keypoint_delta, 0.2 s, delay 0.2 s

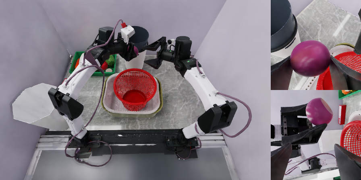R 67 473 505, -82 22 53, 18 98 -13, 86. L -9 500 558, 75 34 56, 60 -2 -80, 67. Camera 864, 2 86 51, 100 -2 0

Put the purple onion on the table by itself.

R500500500501505500499496500 L501496499476501532524500468
